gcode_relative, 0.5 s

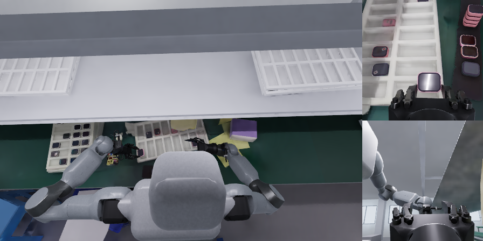R 300 -49 281, 0 89 45, 100 0 1, 63. L 309 258 99, 6 -50 -86, -99 -16 2, 50. Camera 6 -33 1343, 39 1 -92, -2 -100 -2

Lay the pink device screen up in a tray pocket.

T1 G91 G1 X0.0 Y0.0 Z0.0 A0.0 B0.0 C0.0 S63.9
T2 G91 G1 X3.6 Y2.8 Z-13.5 A4.6 B0.5 C0.3 S37.6
